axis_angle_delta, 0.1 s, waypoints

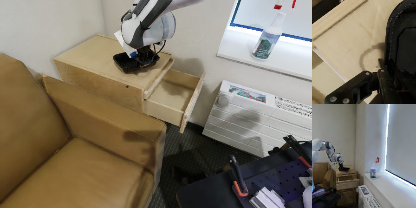R 750 250 49, 26 4 -97, 94 22 26, 10. Camera 59 421 483, 67 -26 -70, -32 -95 5

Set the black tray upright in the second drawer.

position: -1.1 -0.5 4.0; rotation: 0.95 -0.30 -0.07 1.0; gripper: 0.0
